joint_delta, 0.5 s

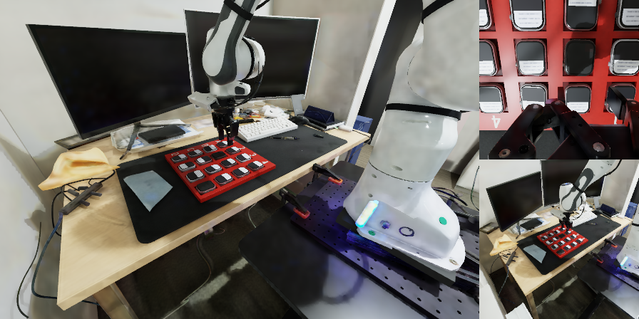R joints 23 13 -14 -138 4 151 102, 488 69 68, 0 -1 -100, 99 -14 0, 56. Camera -3 475 368, 61 -60 -52, -70 -72 1

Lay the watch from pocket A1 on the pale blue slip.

R447587512604536479423501
